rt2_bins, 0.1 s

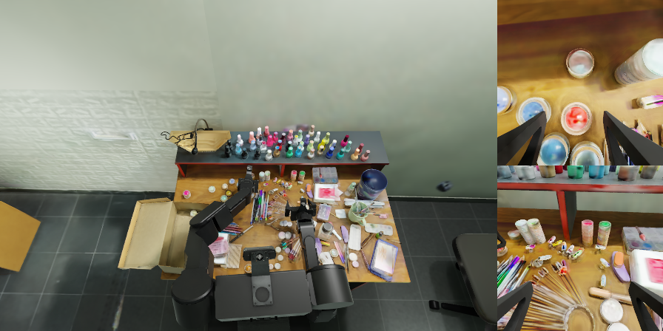R 447 -225 124, 93 1 -37, 1 -100 -1, 99. L 607 8 42, 55 -8 -83, -18 -98 -2, 59. Camera -109 28 1403, 52 -2 -85, -6 -100 -2

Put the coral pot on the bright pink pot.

0 128 128 128 128 128 128 2 129 127 127 127 126 128 139
